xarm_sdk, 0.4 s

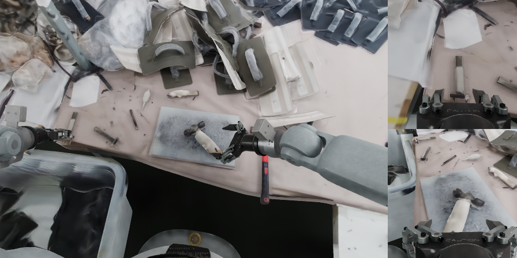R 441 -36 88, 24 68 -70, 94 -34 -1, 101. L 419 510 50, 50 3 -87, 6 -100 0, 56. Camera 119 -5 870, 41 6 -91, 14 -99 0
right.set_servo_cartesian([441.0, -36.0, 88.1, -179.3, -45.7, 69.7])
right.set_gripper_position(850)
left.set_servo_cartesian([419.1, 510.0, 50.4, 179.9, -30.0, 3.7])
left.set_gripper_position(472)

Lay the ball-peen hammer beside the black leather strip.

right.set_servo_cartesian([437.9, -23.9, 73.6, -179.4, -44.1, 71.3])
left.set_servo_cartesian([419.1, 509.9, 50.6, 179.9, -30.0, 3.7])
left.set_gripper_position(475)
